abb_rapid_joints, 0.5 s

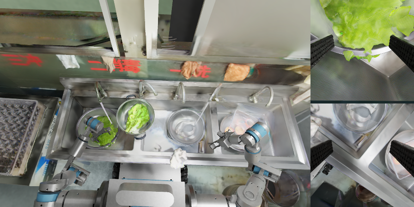R joints 142 -48 -94 -118 71 140 1, 342 -399 182, 23 6 -97, 61 -79 10, 93. L joints -99 -81 115 -99 -16 105 -65, 395 363 -103, -5 -4 -100, 60 -80 0, 92. Camera 70 -18 1277, 42 0 -91, 3 -100 2
T_ROB_R: MoveAbsJ [142.1,-48.2,-94.5,-117.5,70.5,140.0,0.6], vmax, fine, tool0;
T_ROB_R: g_MoveTo 92.8;
T_ROB_L: MoveAbsJ [-99.0,-80.9,114.6,-99.2,-16.2,105.2,-64.7], vmax, fine, tool0;
T_ROB_L: g_MoveTo 91.7;

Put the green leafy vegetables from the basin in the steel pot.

T_ROB_L: MoveAbsJ [-97.2,-81.2,114.8,-99.8,-14.9,103.8,-65.7], vmax, fine, tool0;
T_ROB_L: g_MoveTo 93.0;
